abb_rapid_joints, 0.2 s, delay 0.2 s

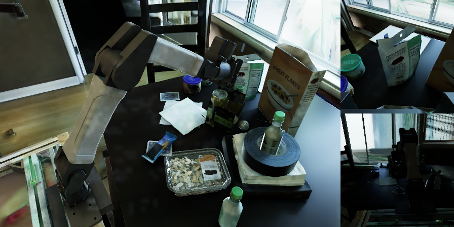R joints 5 128 95 5 -15 -8, 604 91 162, 82 33 -46, 37 -93 -1, 44. Camera 56 -397 634, 39 64 -66, 84 -54 -2
MoveAbsJ [5.0,128.4,94.8,4.7,-14.9,-7.7], vmax, fine, tool0;
g_MoveTo 43.6;

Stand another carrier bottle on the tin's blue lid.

MoveAbsJ [5.1,128.4,94.9,4.8,-15.2,-7.5], vmax, fine, tool0;
g_MoveTo 46.5;
